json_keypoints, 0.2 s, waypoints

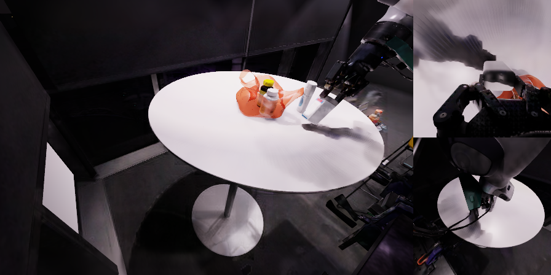R 497 -105 104, 12 43 -90, 40 80 44, 60. Camera 294 520 332, 65 -44 -62, -54 -84 3
{"arm": {"points": [482.2, -156.5, 211.1, 480.9, -137.3, 86.1, 513.1, -73.4, 120.9]}}

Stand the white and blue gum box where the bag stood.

{"arm": {"points": [466.9, -128.0, 208.6, 478.9, -87.8, 94.4, 492.9, -56.3, 113.9]}}
